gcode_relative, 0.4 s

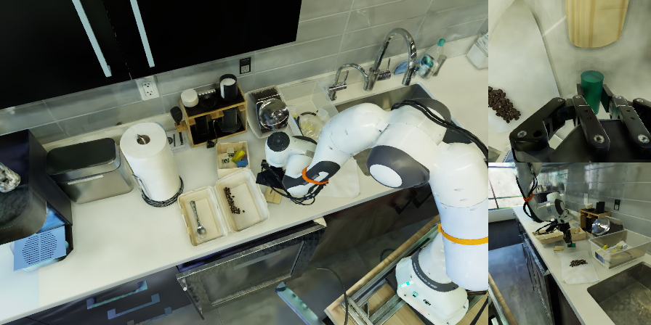R 583 108 40, 16 -24 -96, 79 61 -1, 29. Camera 74 634 1188, 46 -32 -83, -58 -82 0

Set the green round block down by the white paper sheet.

G91 G1 X0.4 Y-0.5 Z-8.7 A0.0 B0.0 C0.0 S0.0
